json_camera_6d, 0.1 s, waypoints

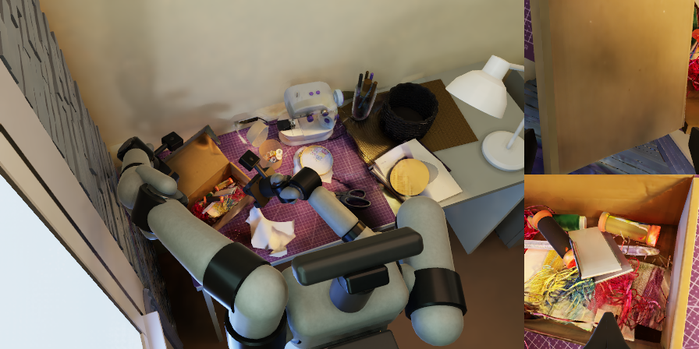R -44 45 1395, -64 14 76, 56 -59 58, 0. L -269 11 1360, 21 36 91, 72 58 -39, 89. Camera 1293, 0 -51 -86
{"right": {"position": [-0.044, 0.045, 1.395], "rotation": [-0.530, -0.792, -0.303, 0.559, -0.595, 0.578], "gripper": 0.000}, "left": {"position": [-0.269, 0.011, 1.360], "rotation": [0.664, -0.735, 0.134, 0.717, 0.576, -0.393], "gripper": 0.089}}

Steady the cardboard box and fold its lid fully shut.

{"right": {"position": [-0.041, 0.055, 1.402], "rotation": [-0.538, -0.797, -0.275, 0.570, -0.584, 0.578], "gripper": 0.000}, "left": {"position": [-0.260, 0.022, 1.363], "rotation": [0.670, -0.730, 0.132, 0.714, 0.585, -0.386], "gripper": 0.089}}
